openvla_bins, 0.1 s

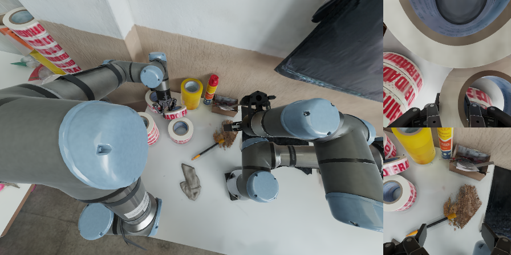R 191 -4 537, -12 5 99, 99 -11 12, 87. L -149 -78 748, 0 75 66, 84 -36 40, 38. Camera 751, 7 -38 -92

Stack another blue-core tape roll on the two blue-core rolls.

128 128 128 128 128 128 254 132 134 117 143 120 127 0
